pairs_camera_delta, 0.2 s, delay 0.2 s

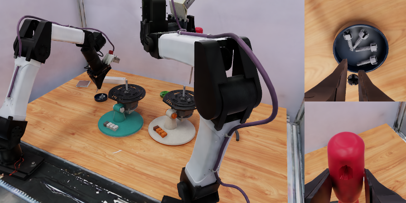R 139 -198 740, 81 -29 50, 58 43 -69, 28. L -254 -78 1110, 27 68 68, 66 39 -65, 10. Camera 585, 1 -85 -52

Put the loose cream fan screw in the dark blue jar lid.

R: position x=+1 y=+21 z=+14 rotation rx=+0.2 ry=-1.3 rz=-0.7 grip=-28 | L: position x=-3 y=-2 z=+0 rotation rx=+0.4 ry=-8.3 rz=-4.6 grip=-6
